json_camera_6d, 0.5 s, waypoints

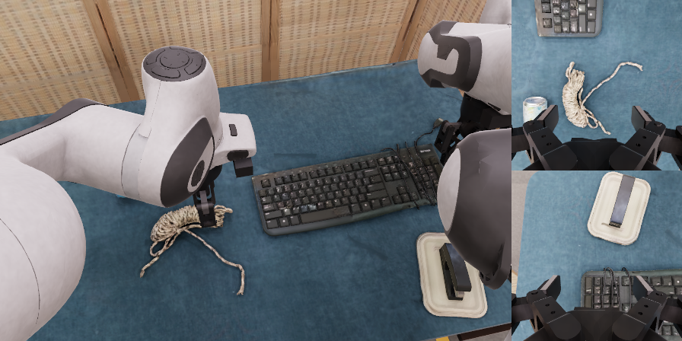R 422 -21 856, 7 77 63, -98 18 -11, 85. L -88 50 755, 0 52 85, 20 84 -51, 85. Camera 879, 0 -52 -86
{"right": {"position": [0.422, -0.021, 0.856], "rotation": [0.195, 0.608, -0.770, -0.978, 0.177, -0.109], "gripper": 0.085}, "left": {"position": [-0.088, 0.050, 0.755], "rotation": [0.980, -0.171, 0.099, 0.197, 0.838, -0.509], "gripper": 0.085}}

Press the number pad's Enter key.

{"done": true}
